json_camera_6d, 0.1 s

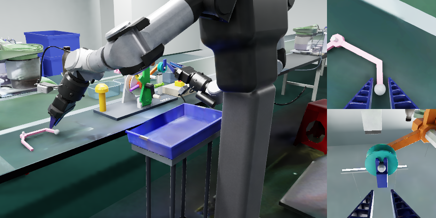R 31 -222 1508, -73 -47 49, -64 24 -72, 28. L -413 59 1143, -57 70 44, 25 -36 90, 26. Camera 473, 1 -94 -33
{"right": {"position": [0.031, -0.222, 1.508], "rotation": [-0.218, 0.849, 0.481, -0.644, 0.245, -0.725], "gripper": 0.028}, "left": {"position": [-0.413, 0.059, 1.143], "rotation": [-0.784, -0.619, -0.036, 0.245, -0.363, 0.899], "gripper": 0.026}}

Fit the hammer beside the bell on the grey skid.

{"right": {"position": [0.031, -0.222, 1.508], "rotation": [-0.218, 0.849, 0.481, -0.645, 0.245, -0.724], "gripper": 0.028}, "left": {"position": [-0.420, 0.070, 1.147], "rotation": [-0.785, -0.619, -0.035, 0.244, -0.360, 0.901], "gripper": 0.026}}
